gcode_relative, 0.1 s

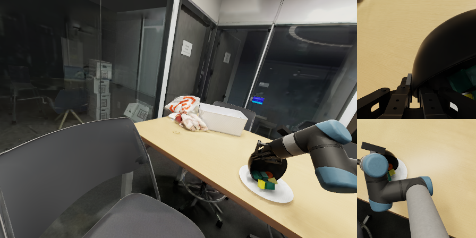R 608 81 135, 63 19 -76, -31 -83 -47, 6. Camera 93 543 442, 93 -15 -33, -10 -98 18

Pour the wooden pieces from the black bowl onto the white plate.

G91 G1 X-4.1 Y0.2 Z-0.3 A0.0 B-2.9 C0.0 S0.2
